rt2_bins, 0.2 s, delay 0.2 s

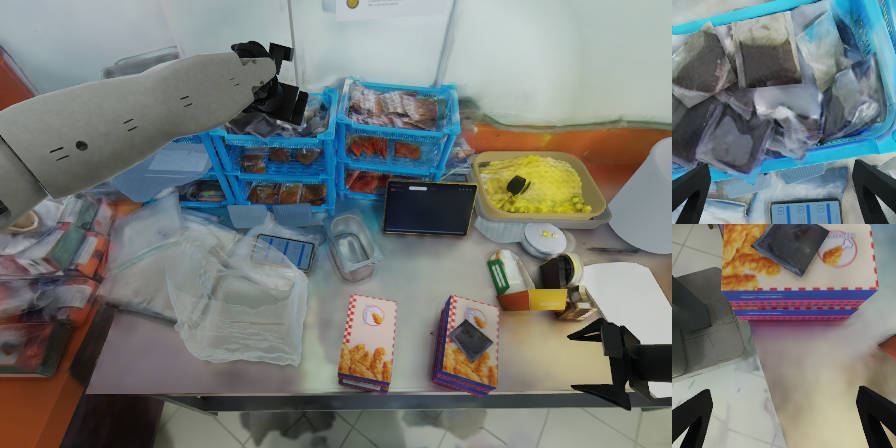R 311 -394 190, 19 58 -79, 95 -30 1, 90. L 788 187 396, 61 -4 -79, -23 -97 -13, 88. Base. Head 0 55. Camera 161 60 849, 58 0 -82, 0 -100 0

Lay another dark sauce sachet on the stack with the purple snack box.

0 128 128 128 128 128 128 0 153 151 113 133 127 158 0 128 128 128 128 128
